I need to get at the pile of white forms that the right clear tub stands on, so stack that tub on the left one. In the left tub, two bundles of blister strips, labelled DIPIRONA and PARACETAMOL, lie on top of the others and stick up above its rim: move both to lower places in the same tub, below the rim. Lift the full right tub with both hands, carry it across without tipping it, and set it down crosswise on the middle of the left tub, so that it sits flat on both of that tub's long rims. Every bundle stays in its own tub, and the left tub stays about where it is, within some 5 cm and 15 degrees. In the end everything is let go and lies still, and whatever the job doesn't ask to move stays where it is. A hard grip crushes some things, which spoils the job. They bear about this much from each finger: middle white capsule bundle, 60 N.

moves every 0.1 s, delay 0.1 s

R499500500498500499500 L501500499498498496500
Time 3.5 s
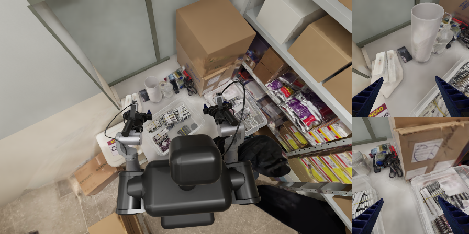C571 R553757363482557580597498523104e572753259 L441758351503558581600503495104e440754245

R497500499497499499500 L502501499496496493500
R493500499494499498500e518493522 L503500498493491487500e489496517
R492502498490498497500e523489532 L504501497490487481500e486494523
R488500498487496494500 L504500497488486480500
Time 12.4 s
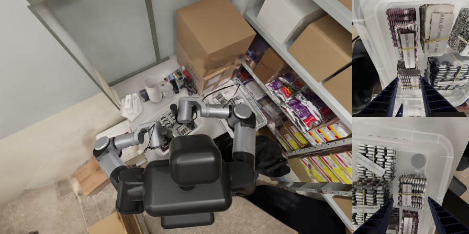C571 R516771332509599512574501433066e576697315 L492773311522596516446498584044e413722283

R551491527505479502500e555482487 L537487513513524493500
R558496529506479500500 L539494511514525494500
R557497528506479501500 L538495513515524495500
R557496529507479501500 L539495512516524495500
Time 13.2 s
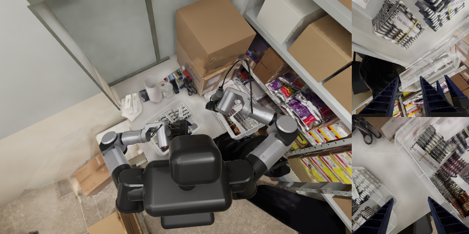C571 R562767356494595531599508494066e613686296 L524766322553579532509457590044e421723288

R559497531509481498500 L538496511520520497500
R559497530509481497500 L538496511521519498500
R561496531509482497500 L538495512523519499500
R558498530508484497488 L539496512523518500500
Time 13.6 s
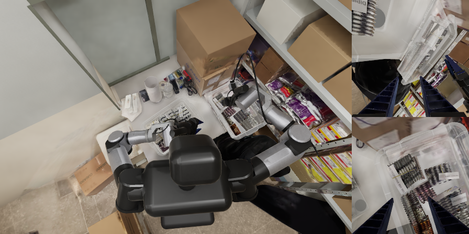C571 R585765368487591540597503526066e620684287 L541763326566565537530431566044e428726290

R559501530508487497488 L538498512523516500500e522508504
R554507527506491497493 L539505512520513500511e526512501
R551512525505495498500 L540512512516510499511
R545515523504496499500e492527510 L539518513513508500507
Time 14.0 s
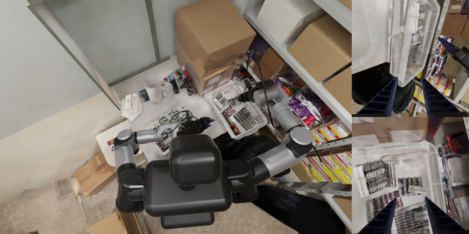C571 R606768378483588545590496542055e620687286 L557764331575552541539415536053e438729291

R545515522503497499500e487529515 L538521514512506501500
R533512515 L528518511508504501500
R523506511501500500500 L518513506505503501500
R510501507 L508506504503501500500
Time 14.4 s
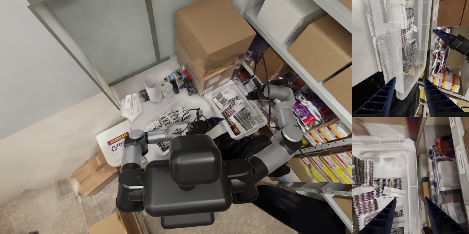C571 R620773384482587546588493547055e617695291 L569770335577547542542412522054e448731292

R504500503 L503502501
R500499501
hold
hold
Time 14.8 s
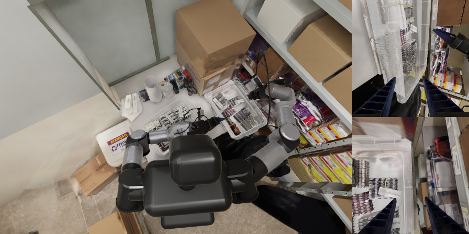C571 R621773385483587547588493546055e615696292 L570771335578547542541412521054e451731291

R499504500 L502506501
R499510500 L504512502
R500519500 L507520503
R501524500 L509523505
R501522499 L509521505
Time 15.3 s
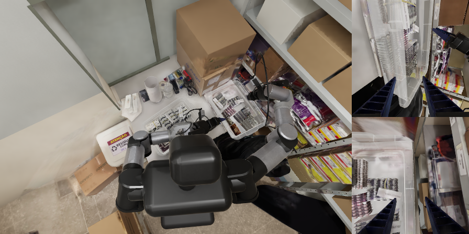C571 R620779385482586547588493547055e614699293 L573777336578546542541411521054e454733290

R502518499 L509516506
R502513500 L508510505
R502510500 L505507504
R502504500501501500460 L502504502500500501460
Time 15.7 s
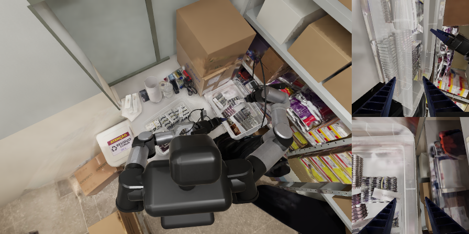C571 R620785385482587547588493546055e612702294 L576782339578546543541411521054e459733290

R501501500501501500460 L501501500500500501460e502496504
R500500500500500500465 L501500499500501500467
R500500501500500500484 L501498500500501500484
R500500500500500500486 L501498500500500500484
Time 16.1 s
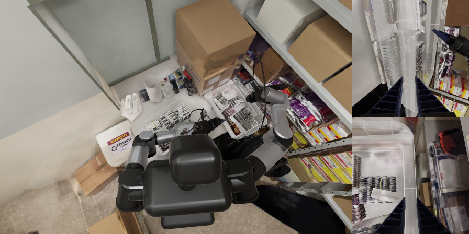C571 R620785385483586547589493546021e612702294 L576783339577547542542412522025e460732290

R500500500500500500486 L501498500501500500484
R500500500500500500486 L501498500
R500496500 L501494500
R500492500 L501490500
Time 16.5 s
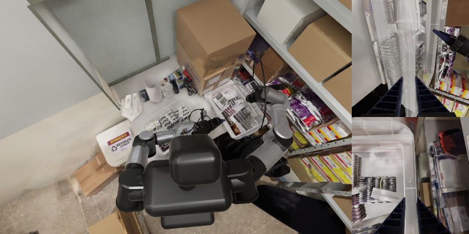C571 R620785385483586547589493546021e612702294 L576782339577548543542412522025e459731291

R500484500 L502481500
R500477501 L502475500
R500479502 L502478501
R500485502 L502483501
